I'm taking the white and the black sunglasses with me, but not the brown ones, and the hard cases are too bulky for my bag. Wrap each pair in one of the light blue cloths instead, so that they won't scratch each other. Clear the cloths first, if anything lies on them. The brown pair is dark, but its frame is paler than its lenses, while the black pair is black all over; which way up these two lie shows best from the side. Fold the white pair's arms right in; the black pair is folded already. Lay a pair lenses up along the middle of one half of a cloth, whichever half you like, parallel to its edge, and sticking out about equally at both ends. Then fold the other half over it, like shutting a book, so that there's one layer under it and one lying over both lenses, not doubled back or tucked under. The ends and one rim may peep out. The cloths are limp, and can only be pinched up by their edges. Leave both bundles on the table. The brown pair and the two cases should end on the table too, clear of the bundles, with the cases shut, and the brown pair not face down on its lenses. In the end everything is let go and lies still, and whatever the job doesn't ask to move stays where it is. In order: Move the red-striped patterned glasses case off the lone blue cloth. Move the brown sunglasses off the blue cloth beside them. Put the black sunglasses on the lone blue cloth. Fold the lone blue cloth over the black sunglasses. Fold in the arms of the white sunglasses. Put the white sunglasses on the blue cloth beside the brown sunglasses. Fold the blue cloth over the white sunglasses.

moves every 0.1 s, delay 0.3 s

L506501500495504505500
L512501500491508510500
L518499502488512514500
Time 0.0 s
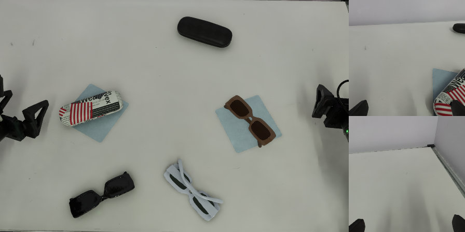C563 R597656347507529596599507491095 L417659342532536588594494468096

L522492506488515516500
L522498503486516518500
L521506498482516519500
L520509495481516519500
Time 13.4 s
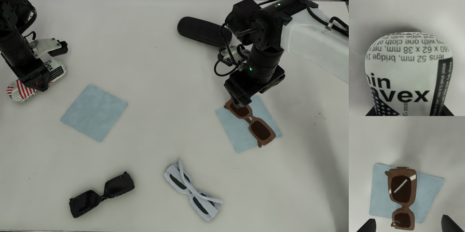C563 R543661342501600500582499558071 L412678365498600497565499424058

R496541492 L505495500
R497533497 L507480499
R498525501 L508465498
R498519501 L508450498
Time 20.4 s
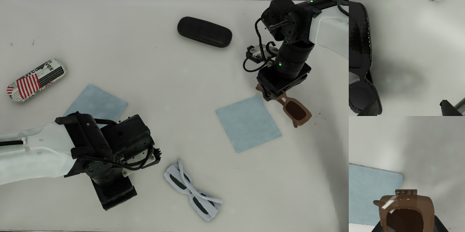C563 R562668349502600497583500556046 L471672293499600500545501410073

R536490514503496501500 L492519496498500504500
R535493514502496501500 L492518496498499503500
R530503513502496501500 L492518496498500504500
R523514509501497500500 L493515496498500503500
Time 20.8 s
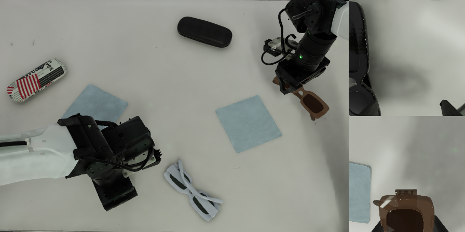C563 R573667353502600498583500556046 L471673293499600500545501410073

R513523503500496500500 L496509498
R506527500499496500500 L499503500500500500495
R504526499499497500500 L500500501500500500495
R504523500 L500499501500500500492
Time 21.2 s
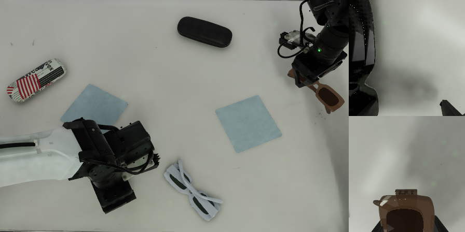C563 R582667357501600500583499555046 L469677292495600498545501411073

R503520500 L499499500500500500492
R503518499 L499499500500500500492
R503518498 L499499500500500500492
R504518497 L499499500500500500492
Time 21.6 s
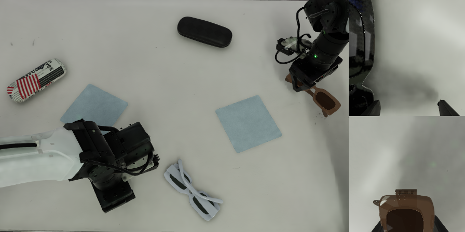C563 R582672357501600499583500556046 L469677292496600499545501411063

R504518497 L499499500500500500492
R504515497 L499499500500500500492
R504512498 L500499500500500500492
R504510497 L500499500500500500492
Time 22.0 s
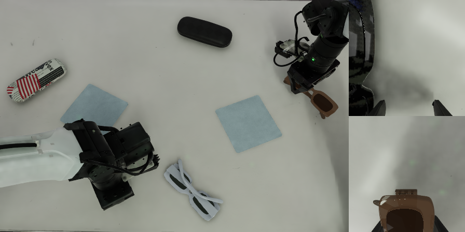C563 R582675357501600500583499556046 L469677292496600499545501411052

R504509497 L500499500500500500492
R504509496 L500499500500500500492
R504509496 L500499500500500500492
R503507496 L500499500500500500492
